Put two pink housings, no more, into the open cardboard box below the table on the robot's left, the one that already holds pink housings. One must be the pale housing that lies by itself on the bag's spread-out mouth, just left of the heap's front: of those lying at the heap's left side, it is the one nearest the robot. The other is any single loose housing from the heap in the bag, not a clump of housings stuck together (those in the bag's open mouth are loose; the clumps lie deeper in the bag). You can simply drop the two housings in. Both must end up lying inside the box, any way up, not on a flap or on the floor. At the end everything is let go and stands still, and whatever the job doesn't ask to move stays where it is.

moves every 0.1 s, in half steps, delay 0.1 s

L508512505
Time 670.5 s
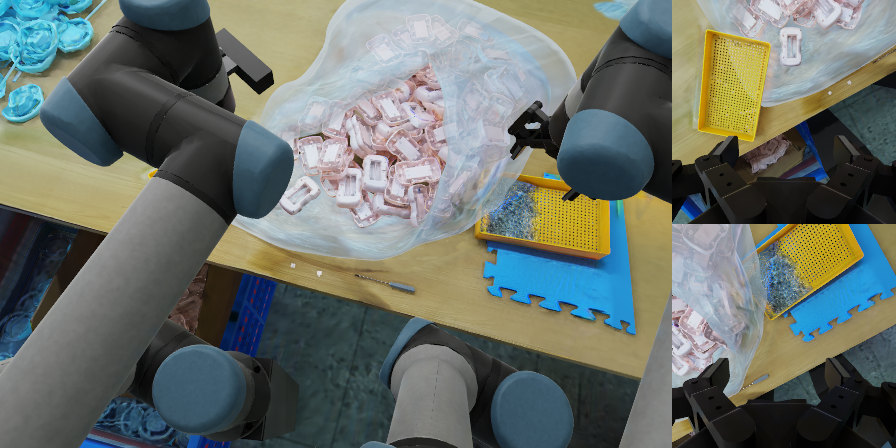C569 R580658331499600500569500428085 L464659341499600499569500428085

L515522513
L532550527
L543572536
L556600543
L560612545
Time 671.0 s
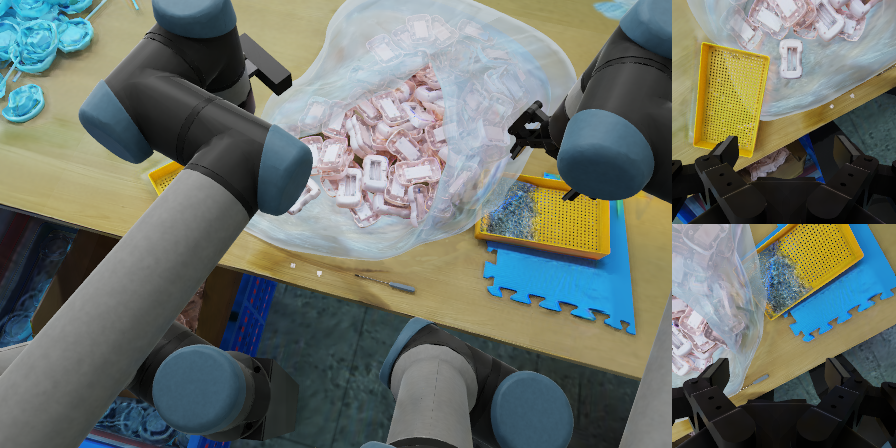C569 R580658331499600500569501428085 L472670347499600500570500428085

L562624547
L560628547500500500500
L556630543
L554628541
L545620532
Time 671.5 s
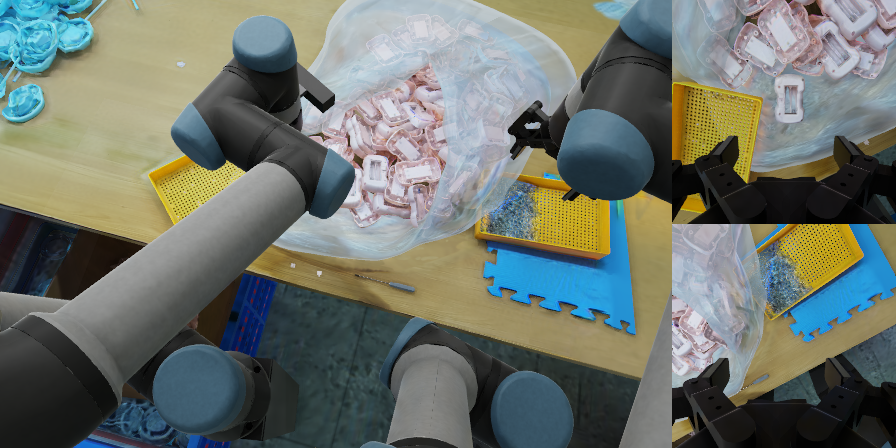C569 R580658331499600500569501428085 L486698359500600501570501428085

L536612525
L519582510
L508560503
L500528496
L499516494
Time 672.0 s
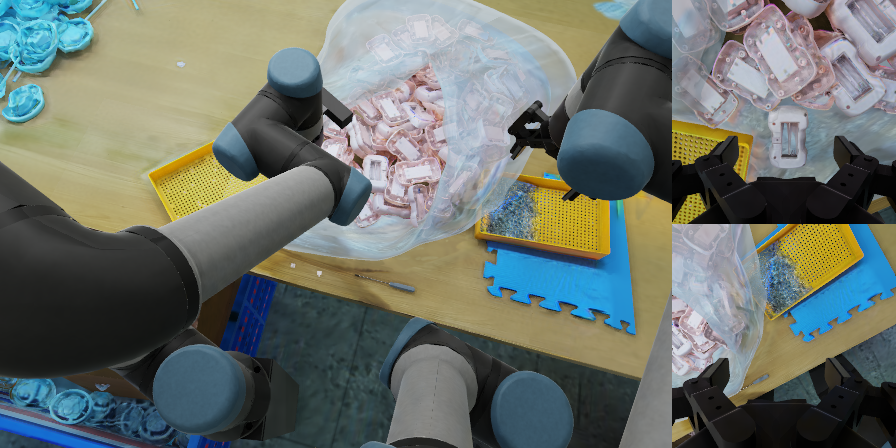C569 R580658331499600500569501428085 L491715363500600500570501428085

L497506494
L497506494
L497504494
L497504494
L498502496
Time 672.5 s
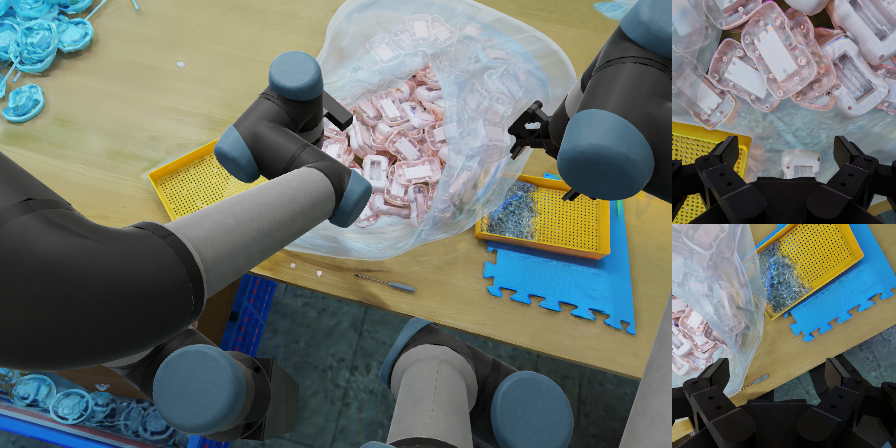C569 R580658331499600500569501428085 L491715363499600500570501428085

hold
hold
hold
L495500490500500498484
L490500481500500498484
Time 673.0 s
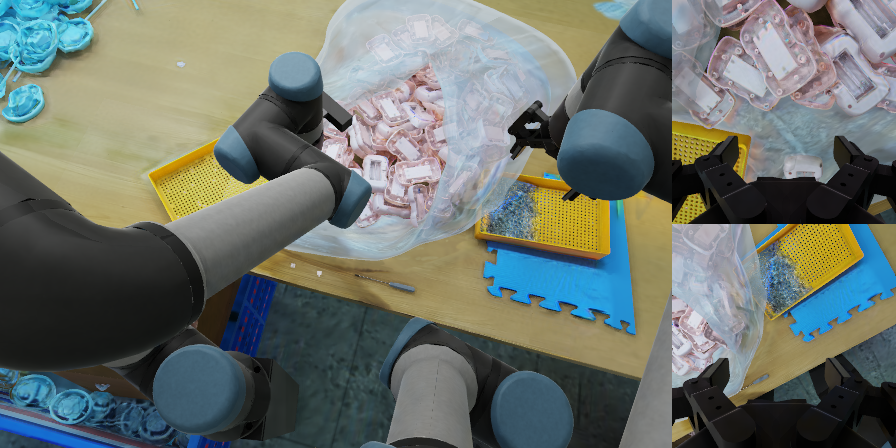C569 R580658331499600500569501428085 L491715362499600500570500428084

L478500460500500498486
L471500446
L468498437
L469498438
L476506454
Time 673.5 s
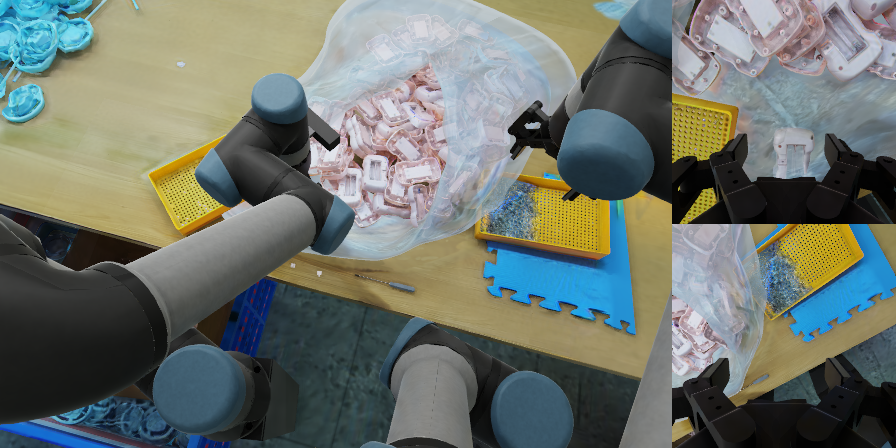C569 R580658331499600500569501428085 L484716350500600500570500428069

L483516469
L495534486
L499544494
L502550500
L502548500
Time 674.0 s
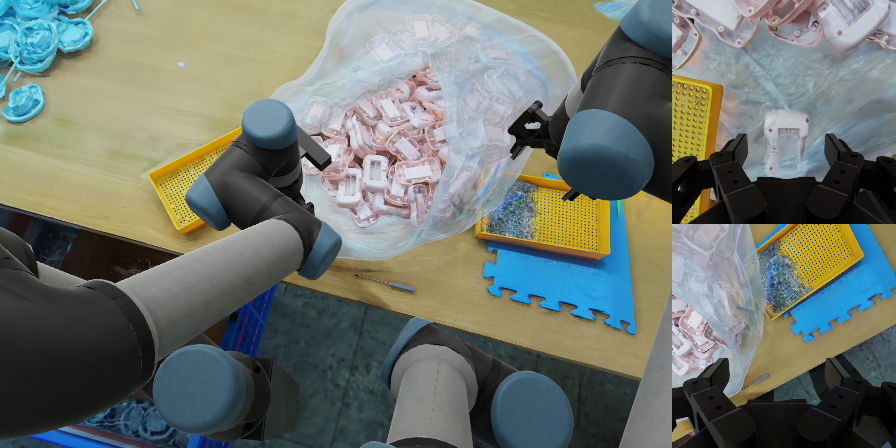C569 R580658331499600500569501428085 L482723346500600500570500428069

L502542500
L502536500
L500524500
L500518500
L500506500500500500460
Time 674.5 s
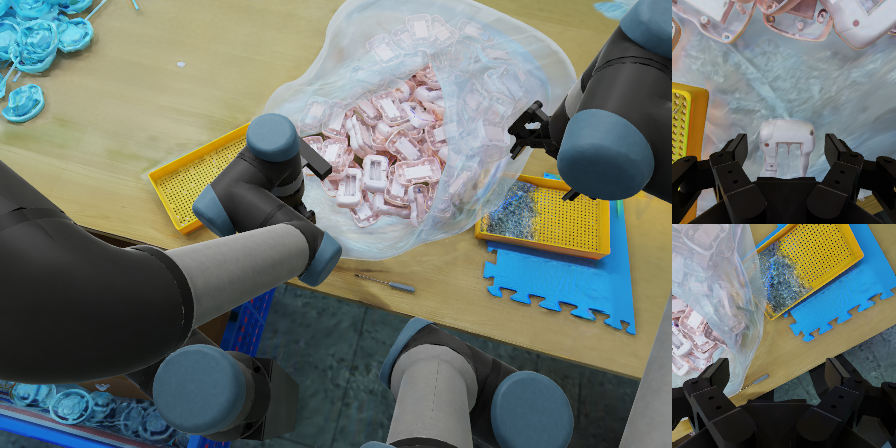C569 R580658331499600500569501428085 L482730346500600500570500428069

L500500500500500500460
L500496500500500500460
L500496500500500500460
L502496502500500500460
L502496502500500500460
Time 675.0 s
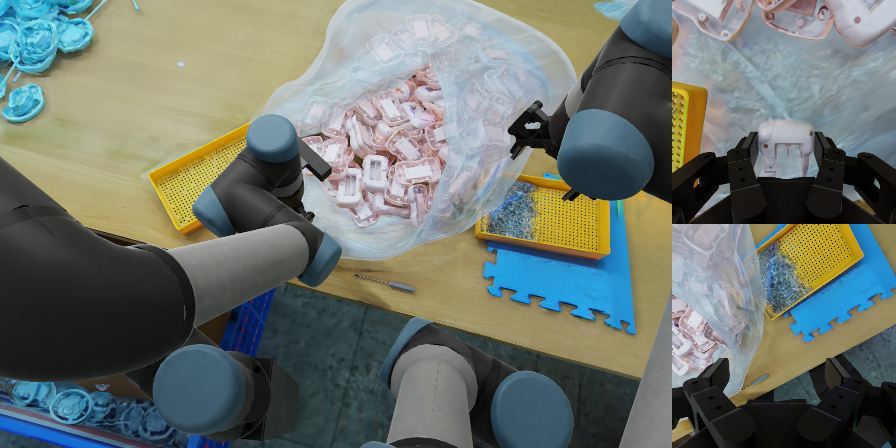C569 R580658331499600500569501428085 L482730346500600500570500428049

L502498502500500500460
hold
L502498504
hold
hold
hold
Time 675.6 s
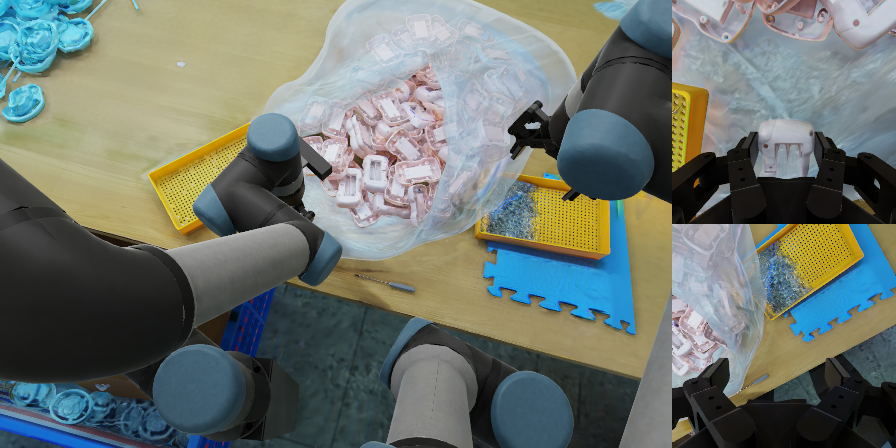C569 R580658331499600500569501428085 L482730346500600500570500428049

hold
L500490500
L500482500
L500460500
L500446500
L500432500
L500430502
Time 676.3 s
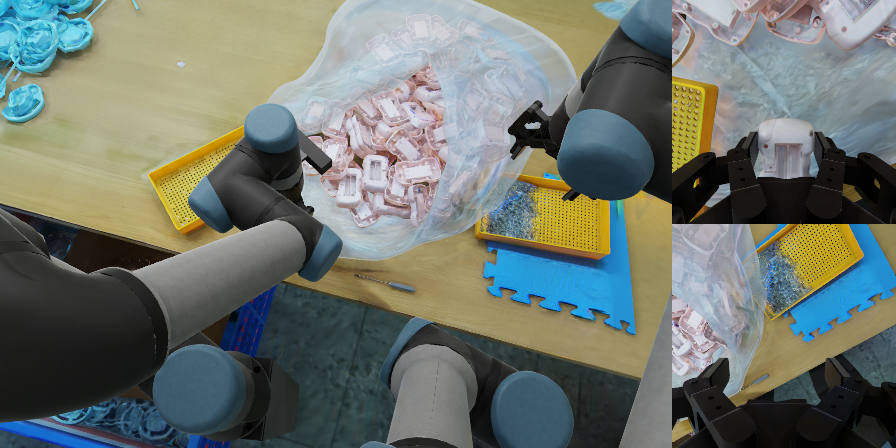C569 R580658331499600500569501428085 L482721346500600499570500428049

L484436505
L469446511
L437468516
L420482521
L391494512
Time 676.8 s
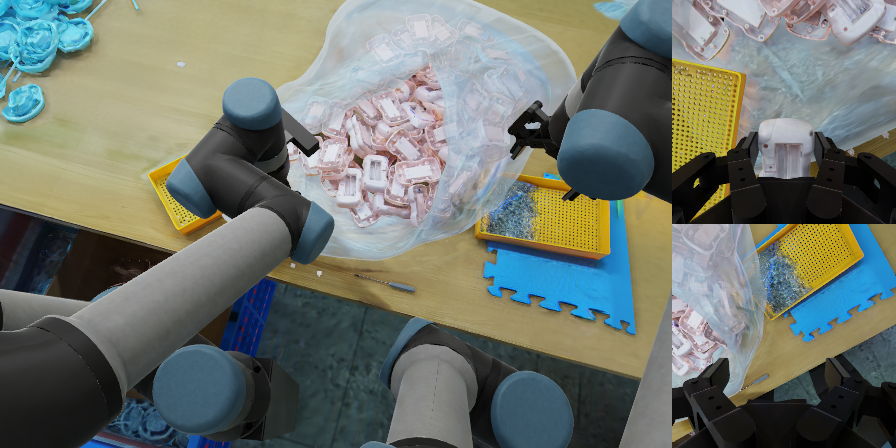C569 R580658331499600500569501428085 L473711349500600499569500428049

L378496503
L362500480
L359500468
L351502449
L348504441
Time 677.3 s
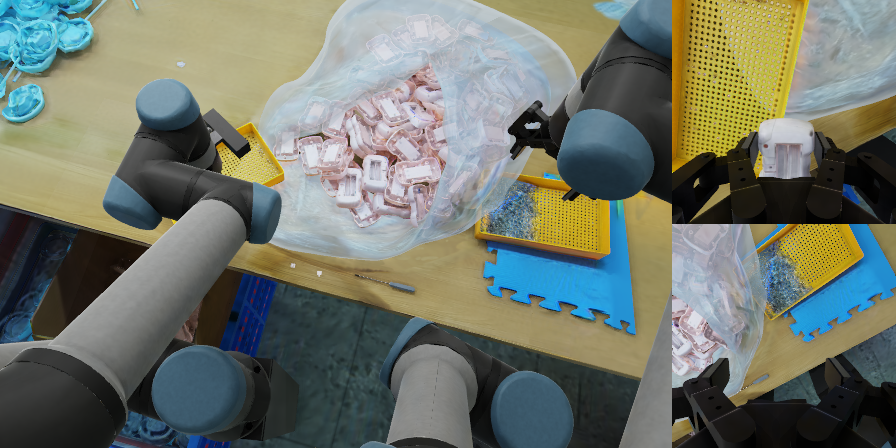C569 R580658331499600500569501428085 L443710345500600500569500428049

L345520431
L347530429
L351546425
L353552424
L369556429
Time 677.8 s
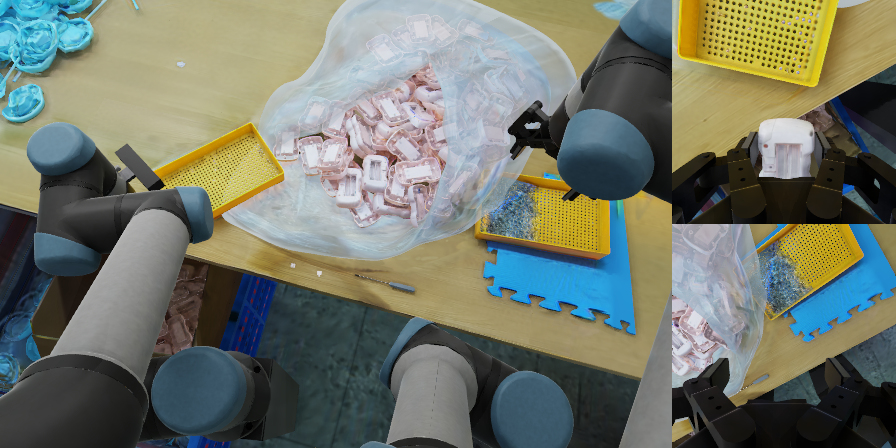C569 R580658331499600500569501428085 L408717329500600500569500428049

L386552436
L421540451
L445530465
L475514484
L489506493
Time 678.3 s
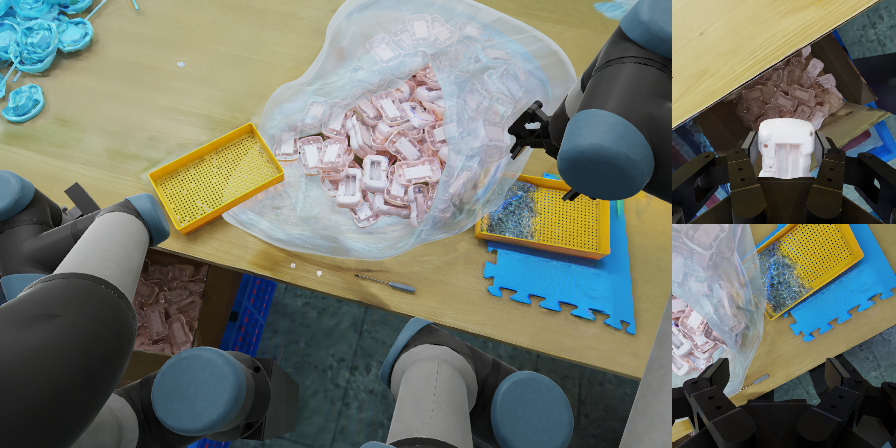C569 R580658331499600500569501428085 L390725319500600499569499428049

hold
hold
L500498498502500500536
L500494498502500500536
L500486498502500500536
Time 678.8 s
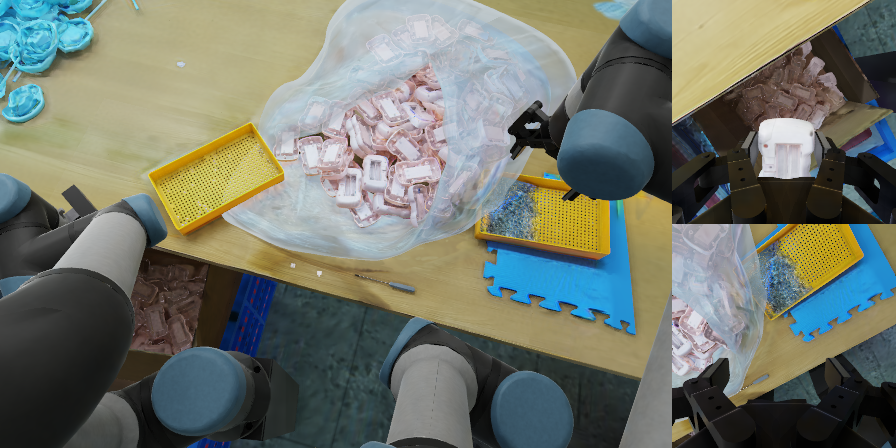C569 R580658331499600500569501428085 L390725319500600500569500428056

L500478498500500500528
L508470505500500500517
L517464511500500500506
L540460527498498500500
L557458535496494498500
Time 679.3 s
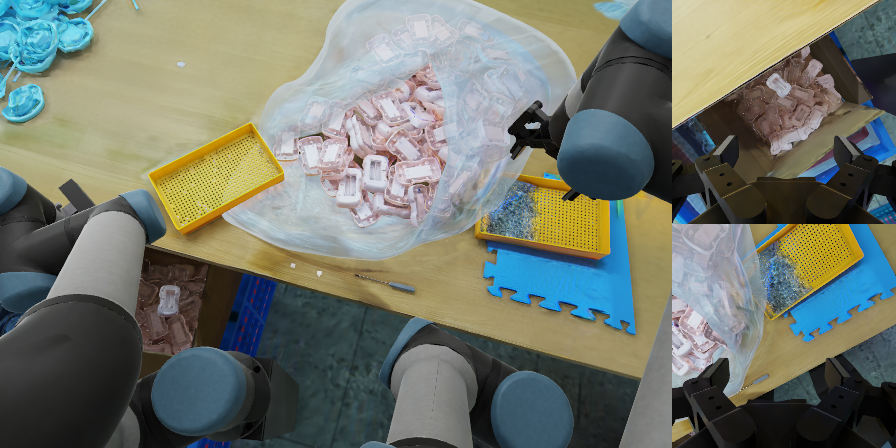C569 R580658331499600500569501428085 L393718321500600500570499428085

L585458551494490499500
L597460558494488497500
L617470570492486497500
L623480574490484495500
L631490577486480495500
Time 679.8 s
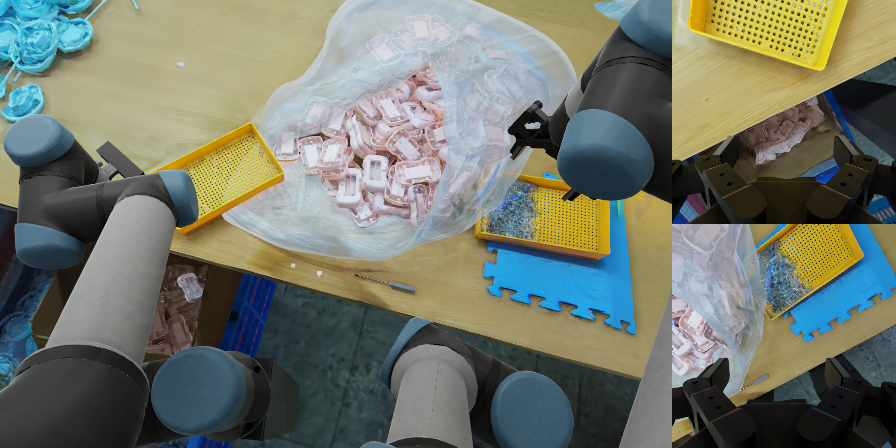C569 R580658331499600500569501428085 L416711334503600493576493436085

L633496579484478495500
L635498579484476495500
L635500579483476493500
L635498577483474493500
L635500579481474494500
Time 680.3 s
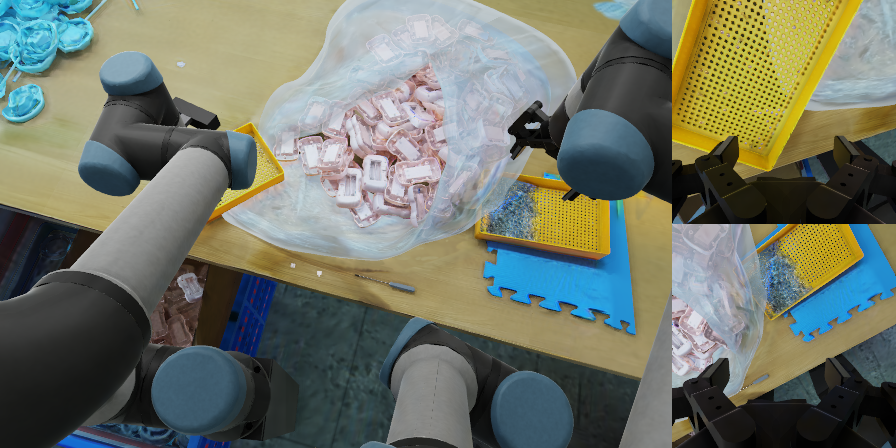C569 R580658331499600500569501428085 L447710352510598482586482453085

L635500579481474494500
L635502579483476493500
L633500577483478493500
L633500575486478495500
L623500570486480495500
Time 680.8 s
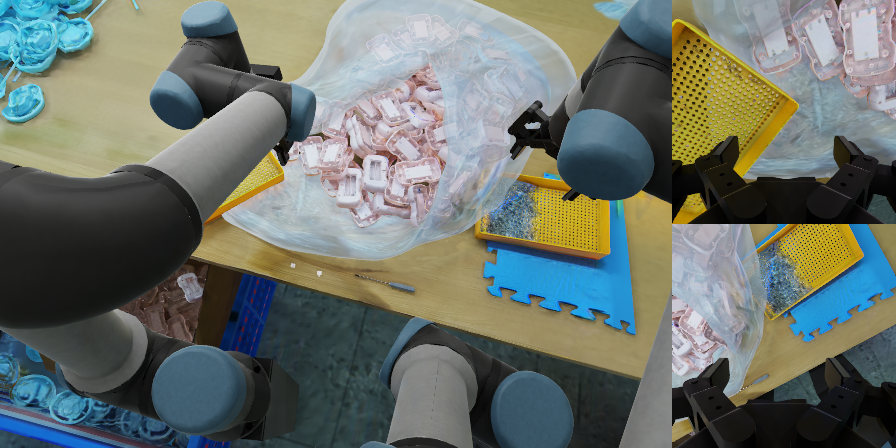C569 R580658331499600500569501428085 L477710370519594472592473473085

L614502564488482495500
L595502554490486497500
L582504545492488497500
L555504529494492499500
L538504521496496498500
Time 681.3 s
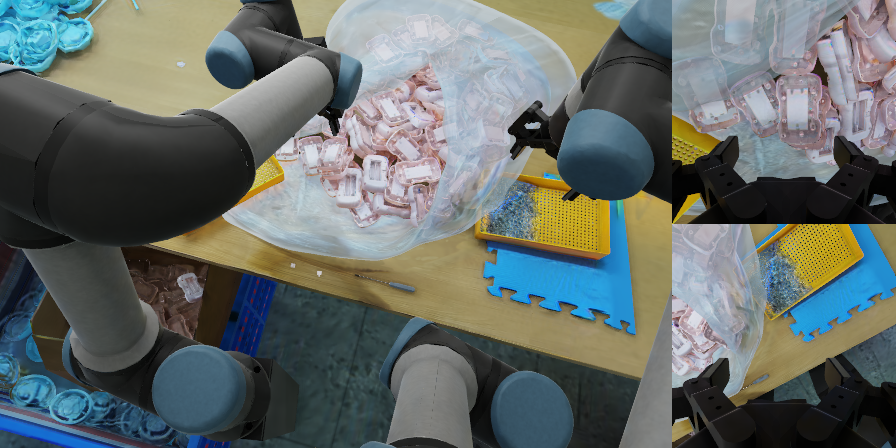C569 R580658331499600500569501428085 L498710382525591467594469486085

L517502509
L510502503
hold
hold
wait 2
L504510498498500500479
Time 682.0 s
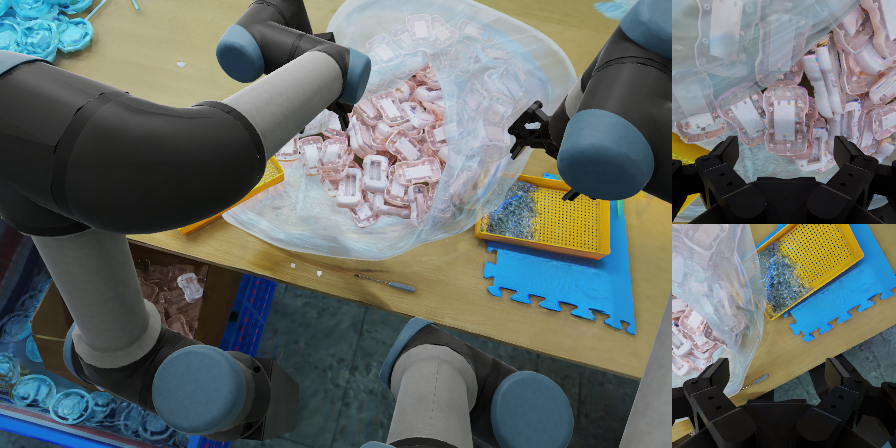C569 R580658331499600500569501428085 L500710383525591467594469487085

L506518495498500500479
L509532489496500500481
L511540485496500500495
L512546481
L512544481
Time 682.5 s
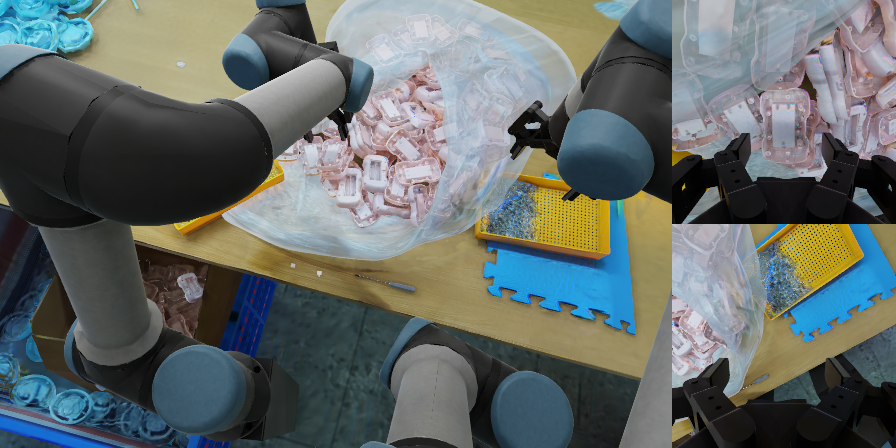C569 R580658331499600500569500428085 L502717381525590465594469487064

L511540483
L509534485
L505526490
L503518492
L500508496500500500460
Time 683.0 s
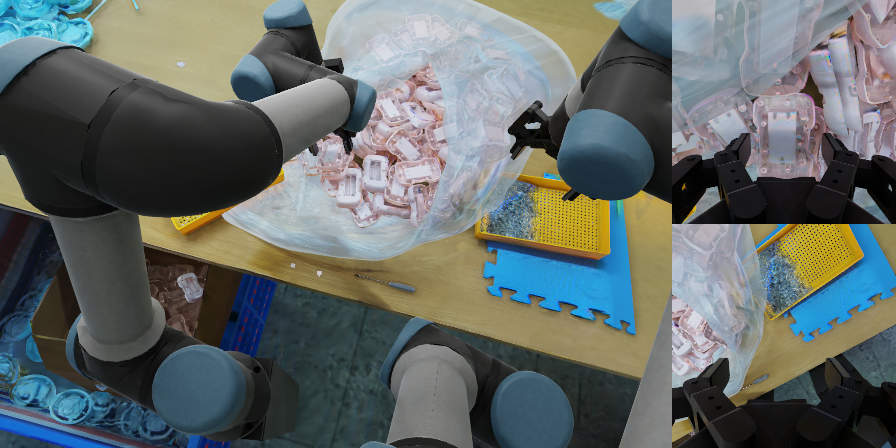C569 R580658331499600500569500428085 L504723379525590465594469487064

L500502498500500500460
L498498498500500500460
L498496500500500500460
L498496500500500500460
L498498500500500500460
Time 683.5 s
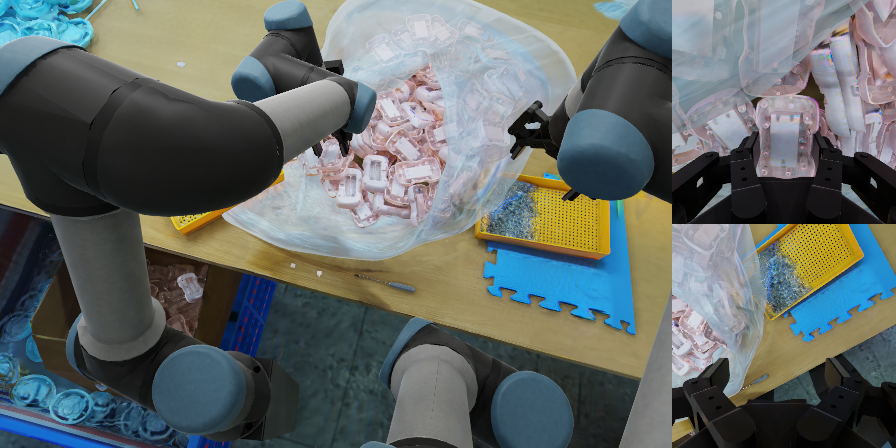C569 R580658331499600500569500428085 L504723379525590465594469487045

L498498500500500500460
hold
L498490496
L497484490
L495470484
L494460480
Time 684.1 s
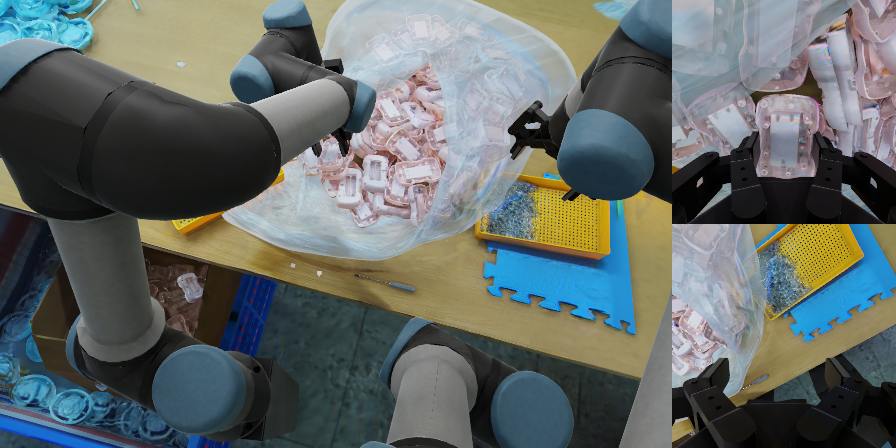C569 R580658331499600500569500428085 L504721377525590465594469487045

L486454479
L478454478502500500490
L453460472504500502490
L435466464506500503490
L407480452509500507490
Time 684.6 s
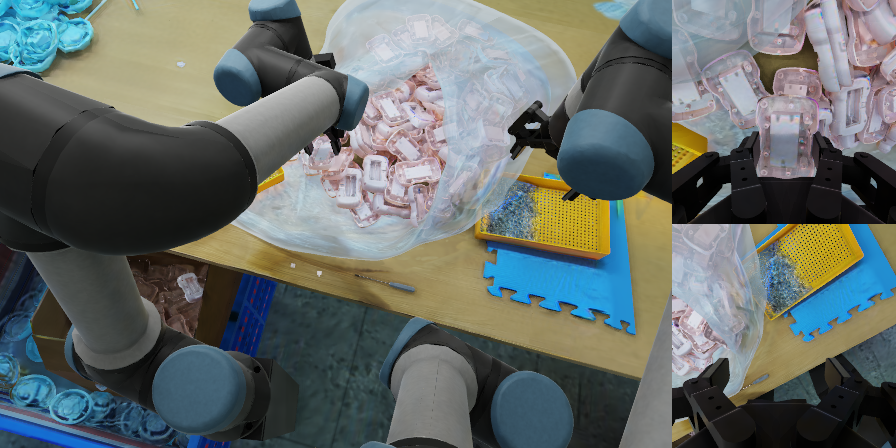C569 R580658331499600500569500428085 L497711372525591467594470487045

L393490443511500507490
L374498435513502509490
L366500431513502509490
L359500428515502511490
L357500426515502511490
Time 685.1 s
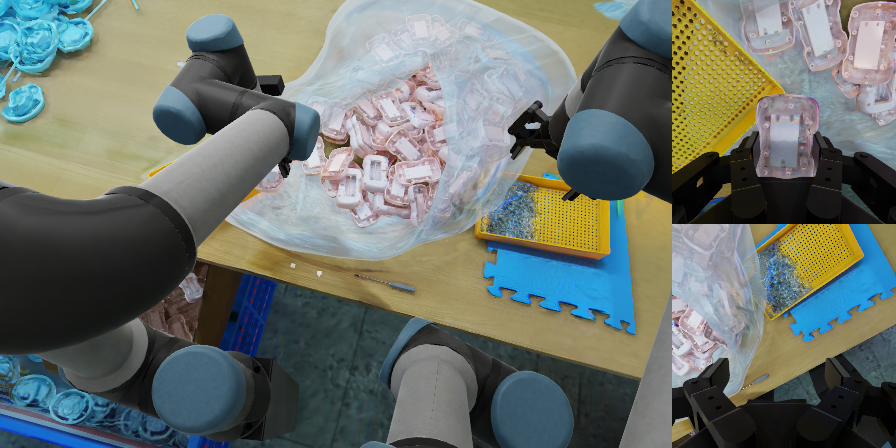C569 R580658331499600500569500428085 L469710357518595475596478483045

L355500424517502511490
L355502424515502511490
L355502424517502511490
L355502424515502513490
L355502424515502511490
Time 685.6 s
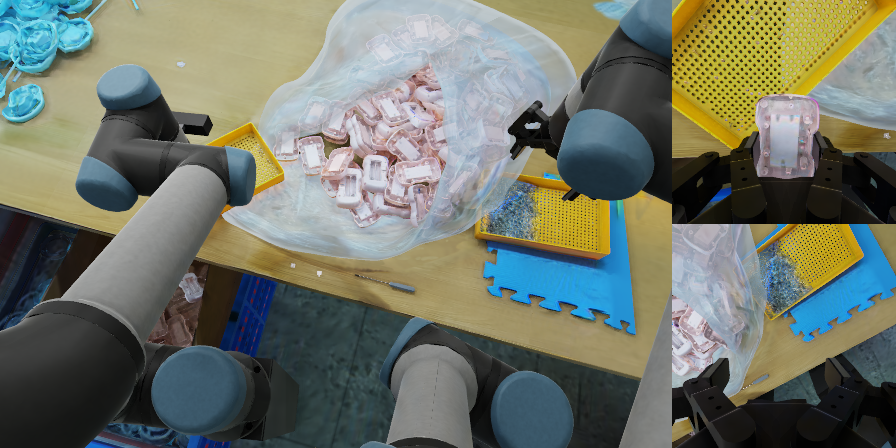C569 R580658331499600500569500428085 L436710340509599488597488479045

L355504424515502511490
L357518424513502509490
L359530426511500509490
L369544429509500507490
L380550434508500505490
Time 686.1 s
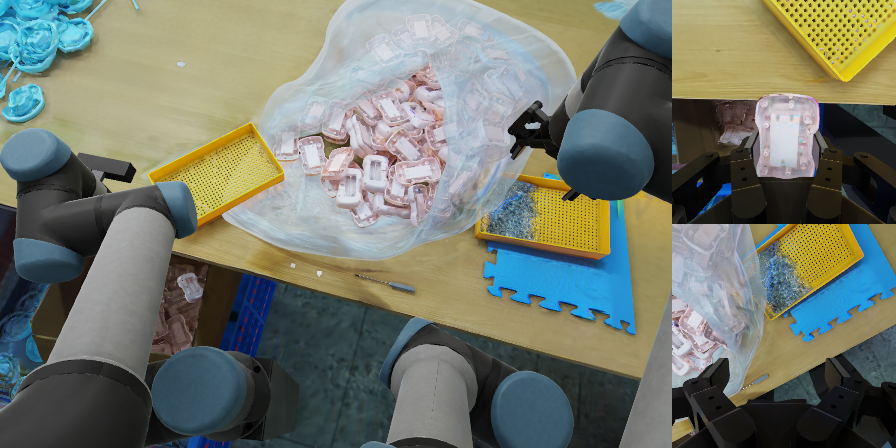C569 R580658331499600500569500428085 L404715324502600498597497478045

L401554442
L413552451
L443540465
L460530475
L483514489
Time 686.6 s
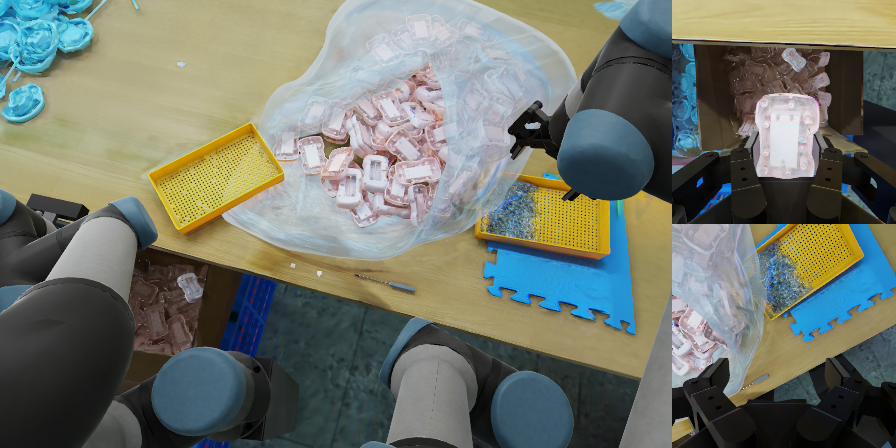C569 R580658331499600500569500428085 L386725314501600500597499477045

L492506495
hold
hold
L498496500500500502540
L498490500500500502540
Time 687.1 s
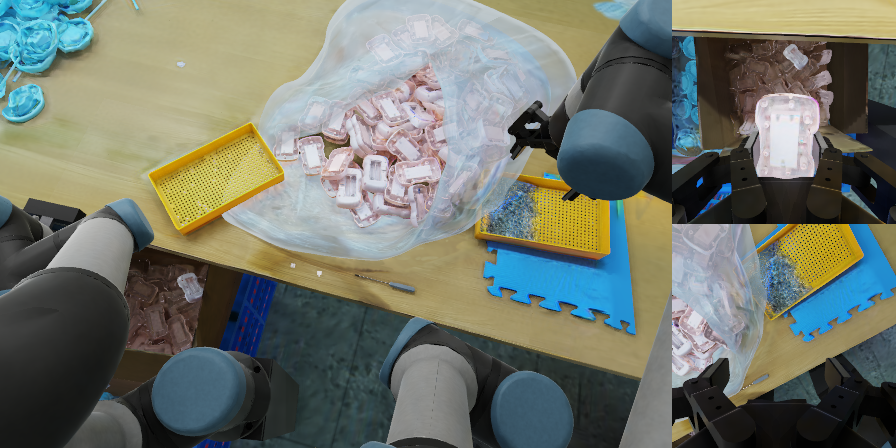C569 R580658331499600500569500428085 L385725313501600500597499477045

L500480500500500502540
L500472500500500500533
L500460500500500500521
L500454500500500500510
L500450500
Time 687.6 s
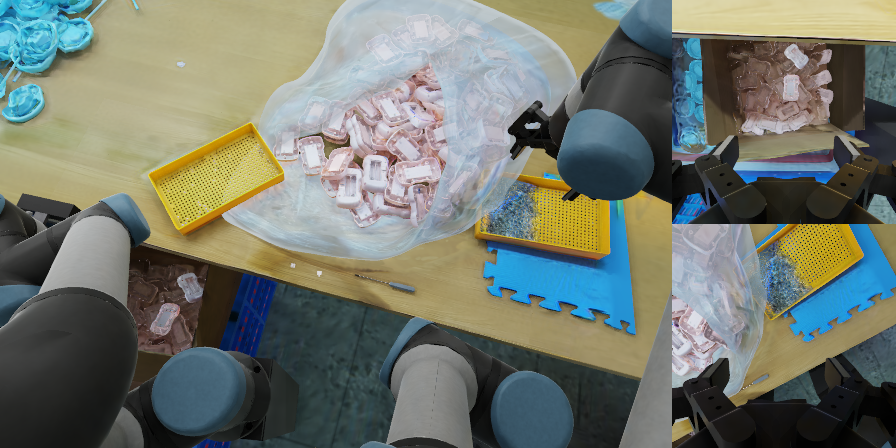C569 R580658331499600500569500428085 L385718313501600499597499477085

L500452502
L498460502
L500470502
L500484502
L500492502
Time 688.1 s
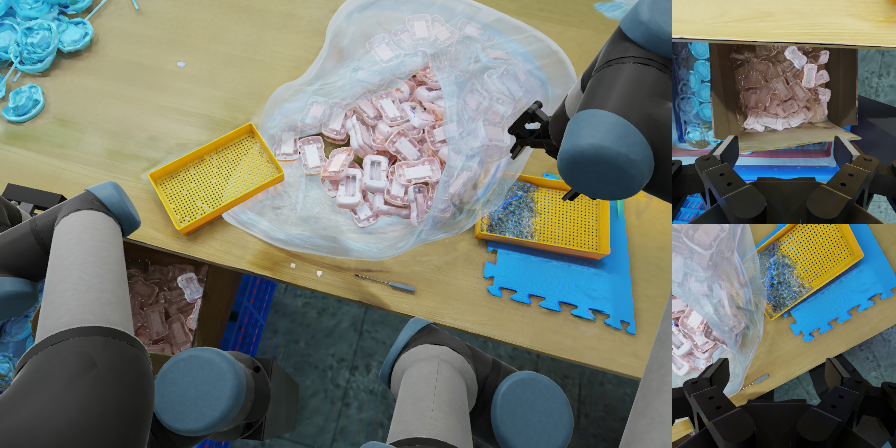C569 R580658331499600500569500428085 L386711313500600499597499477085

hold
hold
hold
hold
hold
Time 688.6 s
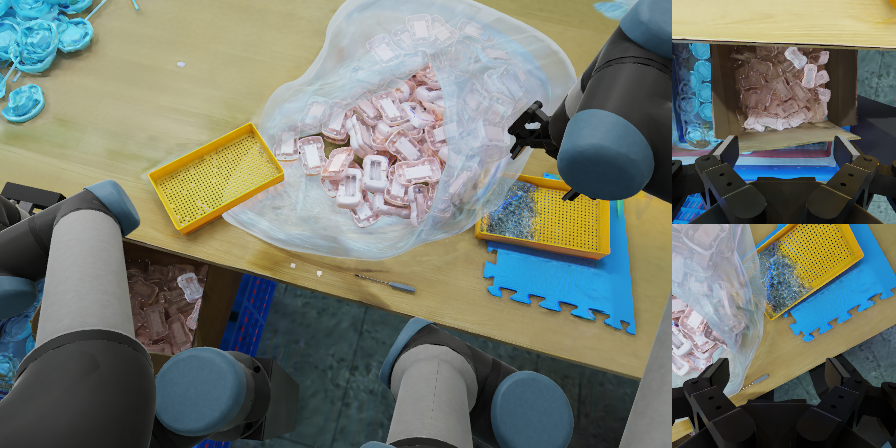C569 R580658331499600500569500428085 L385710313500600500597500477085

hold
hold
hold
hold
hold
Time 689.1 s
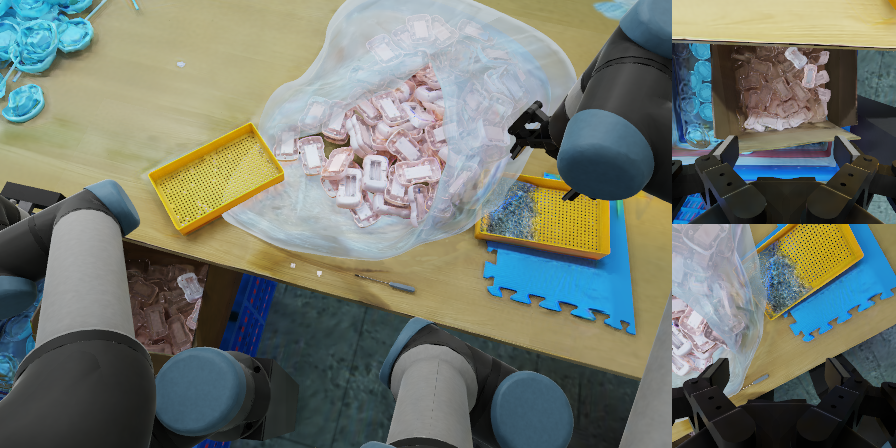C569 R580658331499600500569500428085 L385710314500600500597500477085

hold
hold
hold
hold
hold
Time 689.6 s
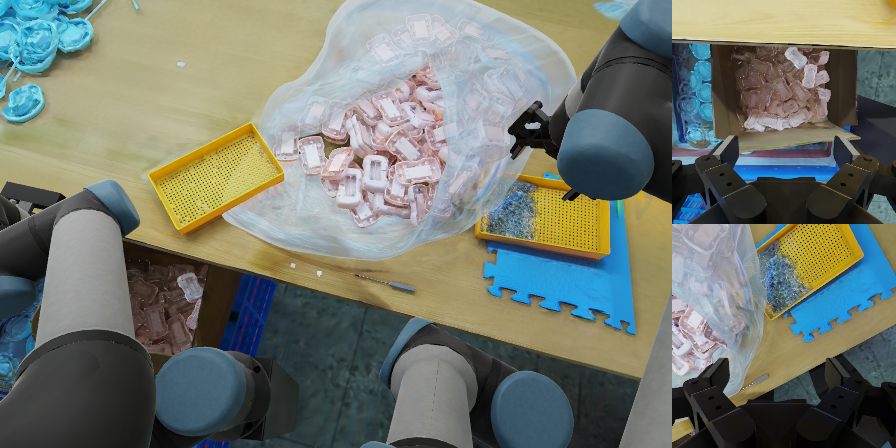C569 R580658331499600500569500428085 L385710314500600500597500477085

done
